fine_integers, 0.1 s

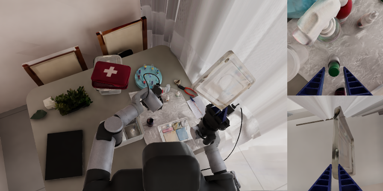R 314 -290 505, 10 -12 99, 87 48 -3, 14. L 502 -31 62, 28 -12 -95, -39 -92 0, 37. Camera 18 52 1320, 40 -2 -91, -5 -100 0
31375,-29005,50542,540,1595,-10657,1354,50188,-3098,6239,29847,-6034,4682,3689

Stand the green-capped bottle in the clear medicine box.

31388,-28983,50533,540,1596,-10656,0,50313,-3030,5827,29850,-6004,4680,868
